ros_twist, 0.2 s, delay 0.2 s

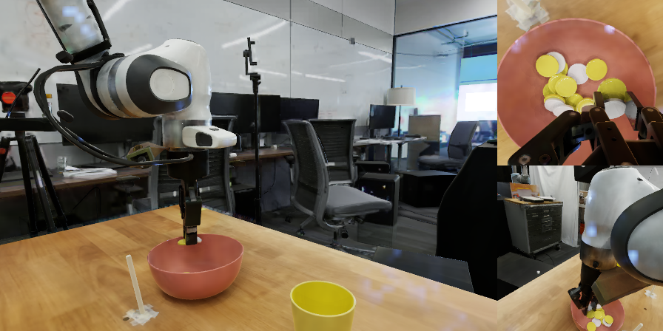R 546 156 83, -1 1 -100, 38 92 1, 28. Camera 270 -352 296, 63 76 -14, 77 -64 -2

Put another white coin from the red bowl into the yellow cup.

twist: {linear: {x: -0.002, y: -0.002, z: 0.005}, angular: {x: 0.00, y: 0.00, z: 0.00}}
gripper: {position: 0.040}
